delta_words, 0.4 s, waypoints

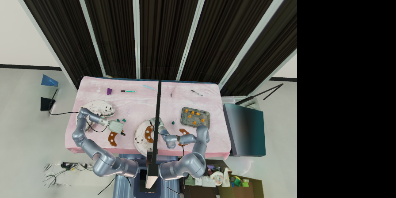R 66 1289 496, -42 89 -17, -37 0 93, 37, tips -21 92 122, -37 126 140, -40 79 98, -50 82 79, -68 78 74. L -205 1261 444, 0 100 -1, 94 0 -35, 99, tips -8 63 138, 3 154 140, 15 78 86, 28 81 72, 46 79 68. Camera 1382, 2 86 51, 100 -3 0

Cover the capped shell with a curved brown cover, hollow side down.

R left 9 down 6 away 2 ccw 1 close 15t500499501 L right 0 tipaway 0 open 4t500501500i500500500m500500500r500500500
